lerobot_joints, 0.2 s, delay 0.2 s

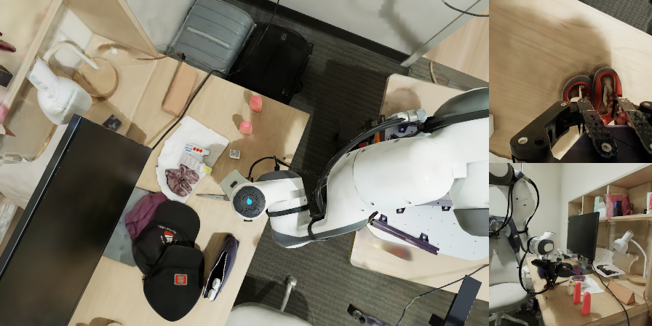R joints 10 27 11 -124 -7 151 14, 524 200 16, -1 1 -100, -22 98 1, 26. Camera 543 169 1006, 2 -8 -100, -97 -24 0
{"j1.pos": 9.6, "j2.pos": 26.7, "j3.pos": 10.5, "j4.pos": -124.2, "j5.pos": -7.5, "j6.pos": 150.8, "j7.pos": 14.2, "grip.pos": 29}

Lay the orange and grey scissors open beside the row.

{"j1.pos": 10.8, "j2.pos": 26.8, "j3.pos": 9.3, "j4.pos": -124.2, "j5.pos": -8.5, "j6.pos": 151.1, "j7.pos": 15.8, "grip.pos": 29}
